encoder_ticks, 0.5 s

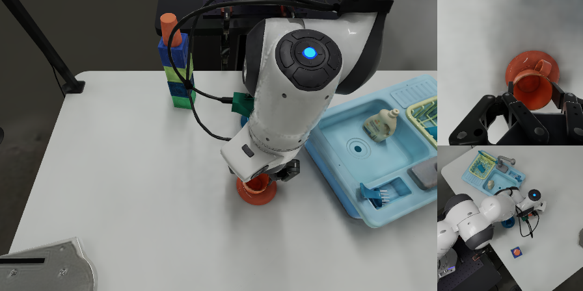R joints -4 53 -1 -102 -1 155 7, 634 -54 48, 2 -2 -100, 17 98 -2, 57. Camera 813 -144 558, -46 1 -89, 3 100 0
2005,2647,2036,888,2041,3813,2132,57

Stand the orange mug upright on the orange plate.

2014,2649,2035,900,2065,3790,2124,17
